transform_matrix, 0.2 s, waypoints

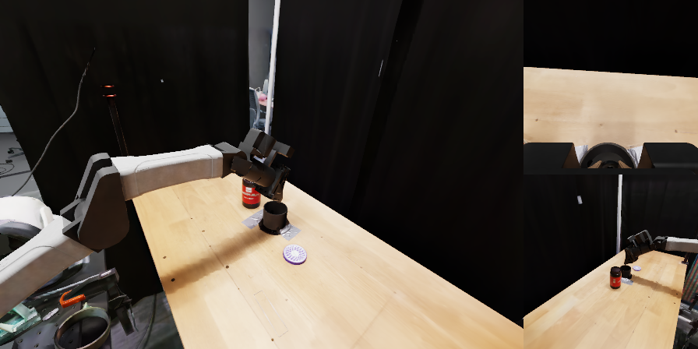R 673 109 107, 81 12 -58, 16 -99 0, 16. Camera 321 -329 480, 49 74 -47, 85 -53 5
matrix: 0.570 0.156 0.807 0.673 0.094 -0.988 0.125 0.109 0.816 0.005 -0.578 0.107; gripper: 0.016

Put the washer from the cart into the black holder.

matrix: 0.605 0.156 0.781 0.674 0.098 -0.988 0.122 0.112 0.790 0.003 -0.613 0.065; gripper: 0.000
